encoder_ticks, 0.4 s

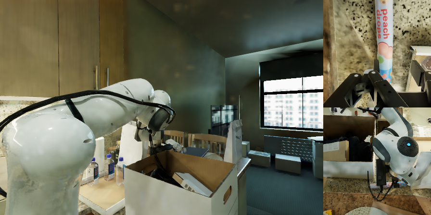R joints -4 66 41 -71 -44 124 -48, 687 295 95, 1 1 -100, -100 -3 -1, 52. Camera -106 -354 514, 80 59 0, 59 -80 -1
2003,2803,2512,1238,1545,3455,1499,52

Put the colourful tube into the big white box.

2021,2820,2502,1272,1548,3456,1499,53
